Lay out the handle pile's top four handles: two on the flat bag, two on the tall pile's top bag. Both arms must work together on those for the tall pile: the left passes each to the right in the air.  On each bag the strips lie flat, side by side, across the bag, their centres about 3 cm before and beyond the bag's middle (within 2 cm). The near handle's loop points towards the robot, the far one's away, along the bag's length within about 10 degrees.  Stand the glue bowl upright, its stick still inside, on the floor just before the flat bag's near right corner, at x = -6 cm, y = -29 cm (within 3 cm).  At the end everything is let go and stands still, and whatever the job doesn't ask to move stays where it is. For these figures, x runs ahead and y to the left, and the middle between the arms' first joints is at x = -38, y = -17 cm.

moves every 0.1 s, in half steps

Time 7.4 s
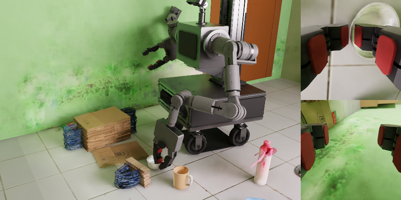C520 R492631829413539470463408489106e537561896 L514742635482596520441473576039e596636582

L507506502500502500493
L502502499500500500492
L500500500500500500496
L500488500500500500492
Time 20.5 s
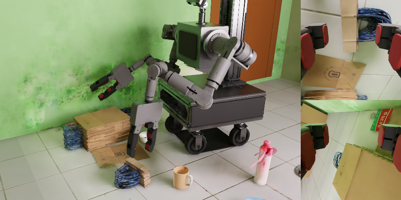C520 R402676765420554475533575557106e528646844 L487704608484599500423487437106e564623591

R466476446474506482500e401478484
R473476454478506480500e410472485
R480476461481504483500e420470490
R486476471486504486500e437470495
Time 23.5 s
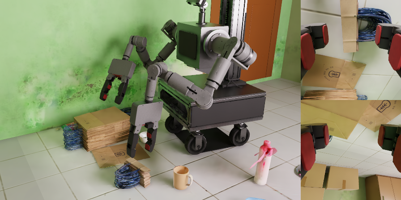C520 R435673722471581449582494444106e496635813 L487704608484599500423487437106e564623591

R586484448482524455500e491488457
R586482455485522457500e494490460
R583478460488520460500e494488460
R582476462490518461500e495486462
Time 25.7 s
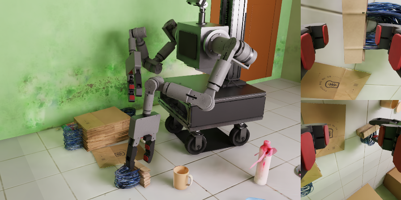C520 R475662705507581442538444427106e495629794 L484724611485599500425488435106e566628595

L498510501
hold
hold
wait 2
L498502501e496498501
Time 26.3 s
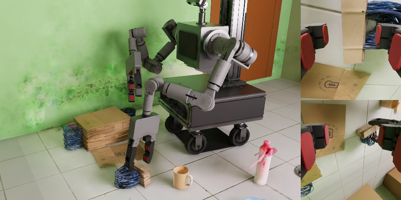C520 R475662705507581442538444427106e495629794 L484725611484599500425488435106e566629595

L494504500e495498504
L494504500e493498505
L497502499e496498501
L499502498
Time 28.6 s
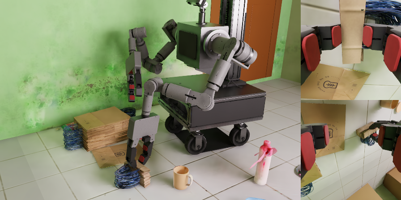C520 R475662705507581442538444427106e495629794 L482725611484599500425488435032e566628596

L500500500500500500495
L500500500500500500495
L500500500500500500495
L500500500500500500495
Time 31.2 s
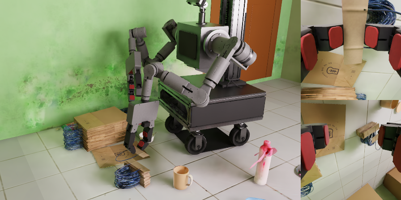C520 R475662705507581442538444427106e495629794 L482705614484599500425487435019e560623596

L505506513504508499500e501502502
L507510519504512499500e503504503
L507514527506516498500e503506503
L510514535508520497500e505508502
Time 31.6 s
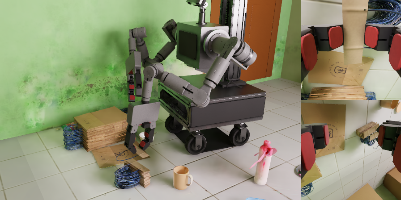C520 R475662705507581442538444427106e495629794 L483708619485599505418491443019e561624596

L512516540510522499500e508510504
L514518546513526500500e512514504
L516518550513528500500e512514504
L517516553513530502500e512514504
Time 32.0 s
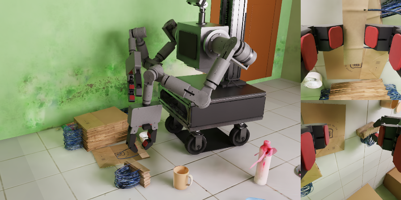C520 R475662705507581442538444427106e495629794 L486711628488598516409495460018e563626597

L517516560516532503500e515516505
L518516564517534505500e515516505
L517512566517534507500e517518505
L517510566520534508500e517518507
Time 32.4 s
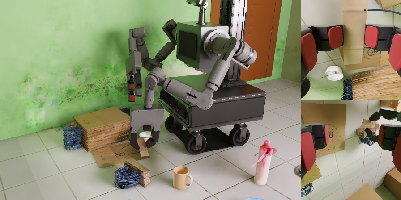C520 R475662705507581442538444427106e495629794 L490714642490595530402494484018e566630598

L516506569520536510500e517518507
L515504571522536513500e520518508
L513500572522536515500e522520507
L512496570521534518500e520518508
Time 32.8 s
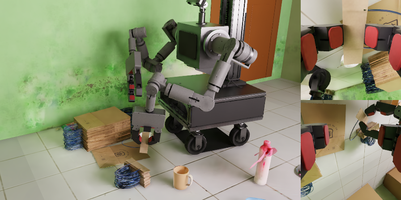C520 R475662705507581442538444427106e495629794 L493714656491588547402485509018e569633599

L510490569523532522500e522520509
L508488565521532522500e522518509
L504486564521530524500e520516510
L501482563521528529500e524518508
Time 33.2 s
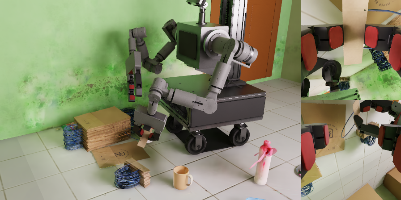C520 R475662705507581442538444427106e495629794 L494711670489577562411465527018e574637601

L499478558521526529500e524518508
L498476554519524529500e522516509
L493476547518520532500e525516510
L491474541518518532500e525516510
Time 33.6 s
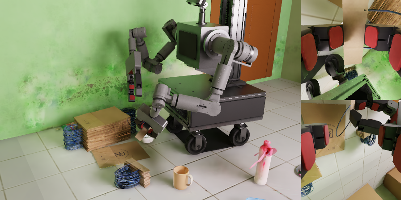C520 R475662705507581442538444427106e495629794 L493706681484565574427441535018e579640603

L490472538516516533500e522514509
L488470532514514533500e522514509
L487472528514512533500e522512509
L485472524511508532500e522512509
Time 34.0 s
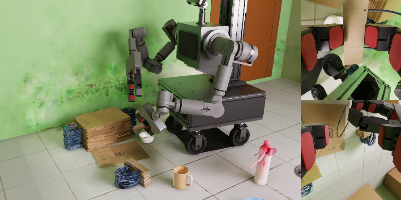C520 R475662705507581442538444427106e495629794 L491700687477552582448422535018e583643605

L485474518509506531500e522512509
L484474514509506531500e519510510
L482476510508504529500e516508509
L483478506506502528500e517508507
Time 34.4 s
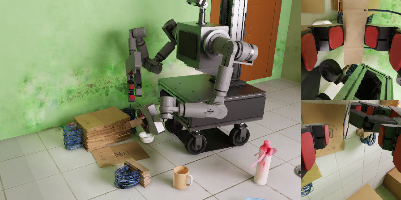C520 R475662705507581442538444427106e495629794 L487695690470541586468411532018e587645607

L484480503505500526500e517508507
L485482501504500522500e513506506
L487484500502500518500e508504506
L489486500502500516500e508504506
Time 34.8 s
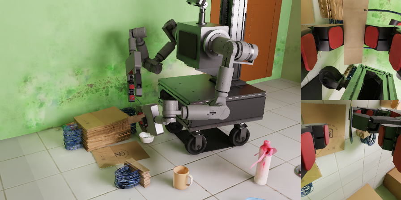C520 R475662705507581442538444427106e495629794 L484691690464534587483406530018e590646608

L489490498501500515500e508504506
L491492499502498512500e508502504
L496494499501498508500e507502502
L497498499e503502501
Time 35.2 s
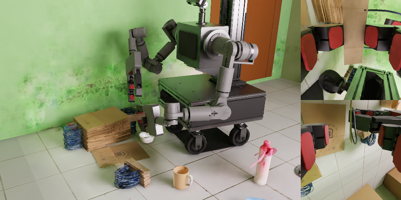C520 R475662705507581442538444427106e495629794 L483690690461531587489405529018e592647609

Le498500501
hold
hold
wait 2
R502514489e506504498
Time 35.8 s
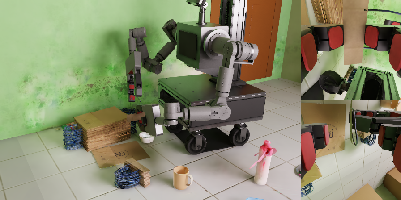C520 R475662705507581441538443427106e495630794 L483689689461531587490405529018e592647609

R509538467e520514497
R512540462e524516496
R506520481e511508496
R501506497
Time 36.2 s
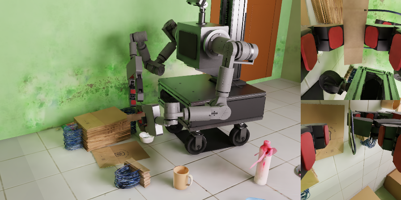C520 R477668700508581442538444427106e498632794 L483689689461531587490405529018e592647609

hold
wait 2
R492494496500500500460
R487488492500500500460
R489490493500500500460e478486510
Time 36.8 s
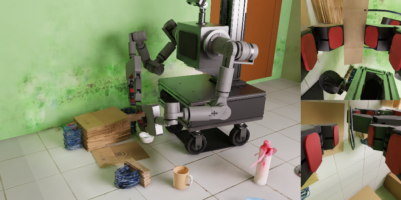C520 R475667699508581442538444427040e497631794 L483689689461531587490405529018e592647609

R497496497500498500460e483492512
R498500501500500500487
R500500500500500500472
hold
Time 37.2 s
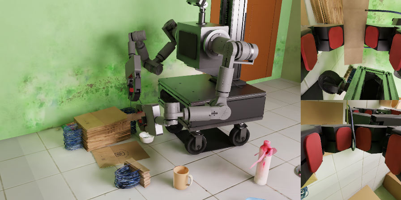C520 R475667698508581442538443427001e495630795 L482688690461530587490405528017e592647609

hold
L502502499500500500495
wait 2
L500500500500500500508
R499496504 L502496493500500500540
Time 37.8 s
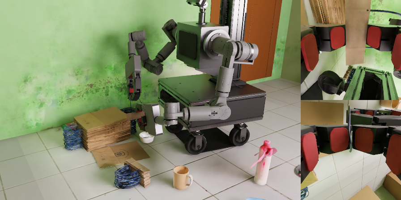C520 R475667698508581442538443427001e495630795 L482688690461530587490405528020e592647609

R500490506 L505492485500500500540
R499494504 L505494490500500500540
Re489496512 L501498497500500500540
Re489496512 L501498502500500500540
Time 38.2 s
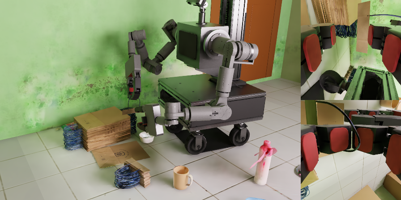C520 R475666699508581442538444427001e494629796 L483688687461530587490405529090e593647608

L501498502500500500525
L500498500500500500509
hold
hold
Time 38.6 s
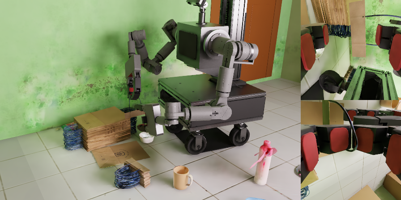C520 R475666699508581442538444427001e494629797 L483688687460530587490405529106e593647608

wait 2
L500502500e497500499
L503504501501500497500e496498499
L507506502500502494500e495498498
L509510501498502488500e492496496
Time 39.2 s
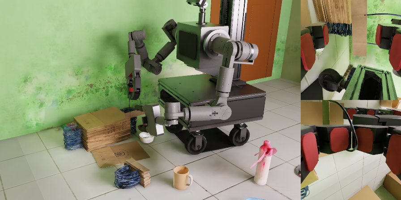C520 R475666699508581442538443427001e494629797 L484689688462531587487405528106e592647608

L511514500499500485500e492496496
L513518500498500482500e492496494
L515520499496500478500e489494493
L516522497496500476500e489494493
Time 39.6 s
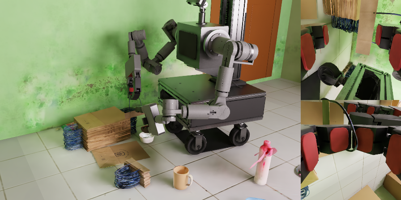C520 R475666699508581442538444427001e494629797 L487692688467538587473408530106e590646607

L519526493495498474500e487494492
L518528490493496473500e488494491
L518532485492496471500e484492491
L519532483491494469500e481490490
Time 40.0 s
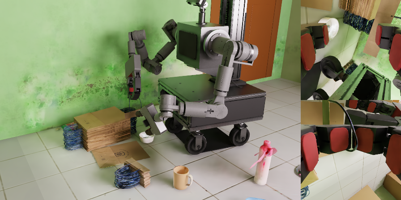C520 R475666699508581442538444427001e494629797 L490698686474548584453418533106e587644605

L517534477488490466500e483490489
L515534471486488467500e481490490
L516534467486486467500e480488490
L514536461485484465500e477486489
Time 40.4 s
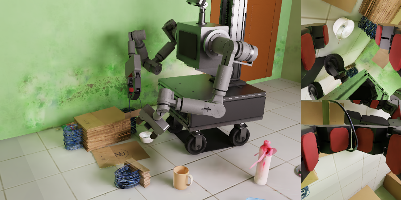C520 R475666699508581442538444427001e494629797 L494706680481562576431436534106e583642603

L512534455484482466500e475486490
L510530450482480466500e477486489
L508530444480476467500e479486488
L502528440479472471500e483486489
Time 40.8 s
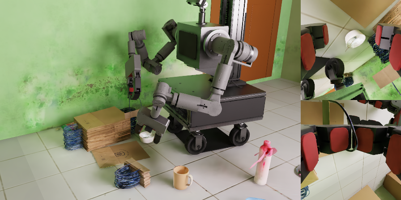C520 R475666699508581442538444427001e494629797 L496713669486575565412460528106e578639600

L501524436478472474500e481486490
L497520433478470474500e480484490
L494516428479466476500e477482489
L494512428479464478500e481484490
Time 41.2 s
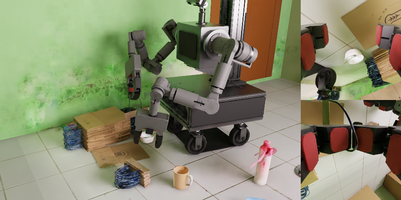C520 R475666699508581442538444427001e494629797 L495717655489586549402482509106e574636598

L491508427478464480500e480484492
L487504426478464485500e482484491
L487500426478464487500e484484491
L487496426479464488500e484484491
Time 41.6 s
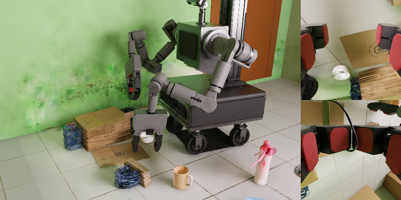C520 R475666699508581442538444427001e494629797 L493718640489594532401494484106e570632596

L483492428480464492500e486486490
L484490431483464493500e488486491
L484488436484466497500e489488493
L485486440485468499500e491488493
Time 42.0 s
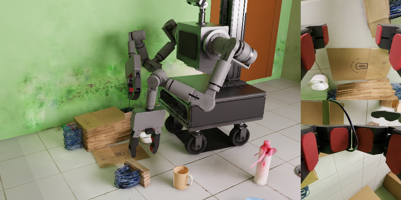C520 R475666699508581442538444427001e494629797 L490716626486598516409494460106e568629595

L486484443485470499500e489488493
L486484450487472500500e488488496
L486484454490474501500e490490495
L488484460490478501500e490490497
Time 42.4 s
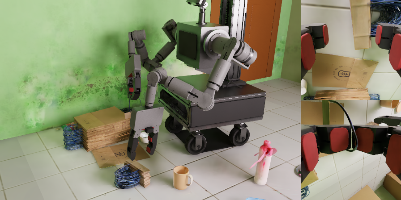C520 R475666699508581442538444427001e494629797 L487712615484599505419490443106e566627594

L491486467492482501500e493492498
L493490475494486502500e495494498
L494492483496490501500e497496497
L496496489e497496499
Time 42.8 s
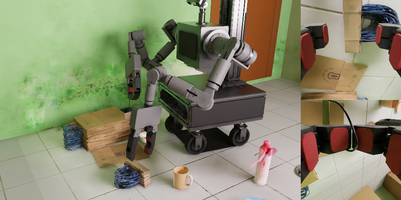C520 R475666699508581442538444427001e494629797 L486710610483599500425487436106e565626593

L499498496e498498501
hold
hold
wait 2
R496500501501504497500e497498499
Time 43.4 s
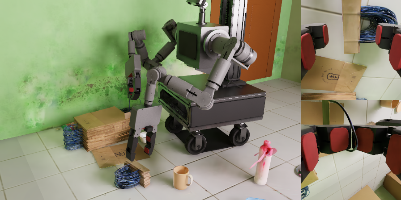C520 R475666699508581442538443427001e493629797 L486710610484599499425487435106e565626593

R480506505504512494500e493494498
R459512510508524493500e489490500
R440518517511536490500e485486499
R423522523514546486500e482480498
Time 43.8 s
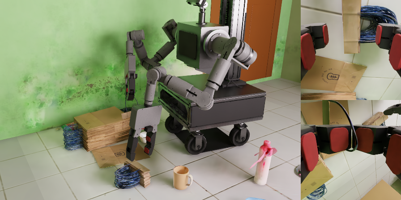C520 R465668702502584446517447417001e491627796 L486710610484599499425487435106e565626593

R410522532516556486500e478476497
R399520538515562488500e477474500
R391518547513566489500e477474500
R390514554511568490500e477472500
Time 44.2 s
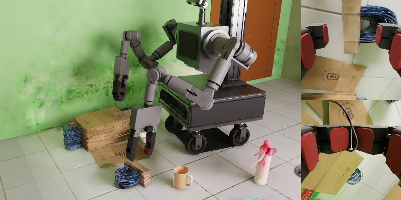C520 R444673710489590458472456415001e486621796 L486710610484599499425487435106e565626593

R393508557510566492500e478470499
R394502561509564495500e478470497
R404498559506560498500e481474500
R414496556504556501500e484476502
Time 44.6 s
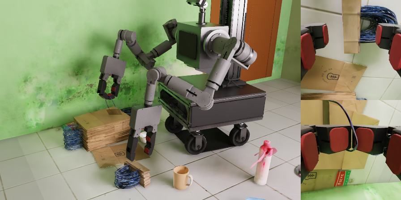C520 R423674723475593471434462435001e482615796 L486710610484599499425487435106e565626593

R432494547503544501500e487480500
R449492537501532502500e491486499
R470494523501520502500e496492499
R488498508500508500500e497496499
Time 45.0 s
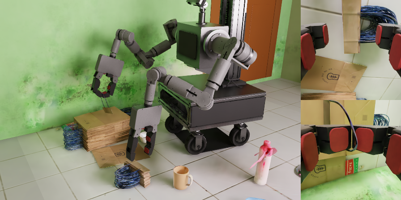C520 R414673729469593478423462449001e480613796 L486710610484599499425487435106e565626593

hold
hold
hold
hold
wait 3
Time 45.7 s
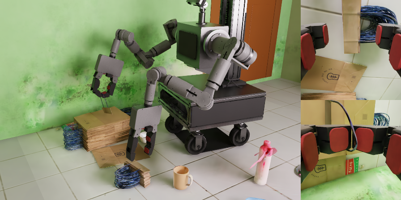C520 R414673730469593478422463449001e480612796 L486710610484599499425487435106e565626593

hold
hold
hold
hold
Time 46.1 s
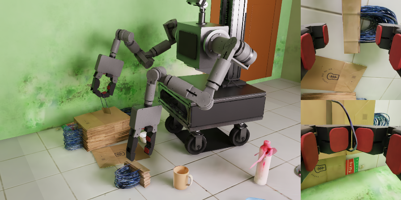C520 R414673730469593478422463449001e480612796 L486710610484599499425487435106e565626593

hold
hold
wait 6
R499508498505498502500e503498490
R494528489518496509500e511496471
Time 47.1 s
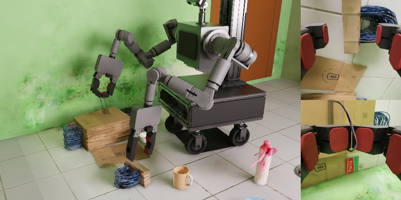C520 R413674730468593481423463448001e481612794 L486710610484599499425487435106e565626593

R488540483529494515500e518490449
R480536480531492523500e526490442
R474522482530492523500e526492448
R483508487521494518500e520492461
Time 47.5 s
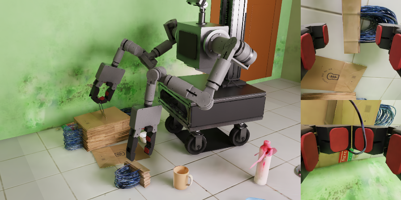C520 R409681726455589499432465436001e485610784 L486710610484599499425487435106e565626593

R494502494507498508500e510500486
hold
hold
hold
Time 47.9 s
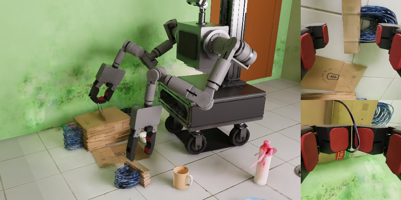C520 R408680725453588500433464435001e486610782 L486710610484599499425487435106e565626593

hold
R513506506498500494500e498504507
R544522523491504482500e495518527
R577534543486508471500e495536551
